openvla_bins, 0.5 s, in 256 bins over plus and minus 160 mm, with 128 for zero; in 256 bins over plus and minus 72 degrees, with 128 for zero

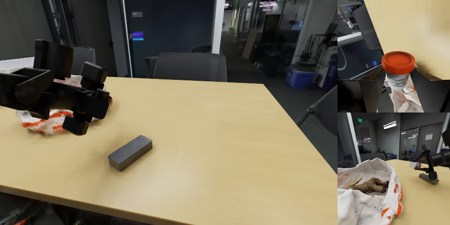R -207 -36 531, 19 -1 98, -37 93 8, 40. Camera 339, -2 -89 -45

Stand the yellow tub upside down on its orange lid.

129 143 136 134 129 171 111
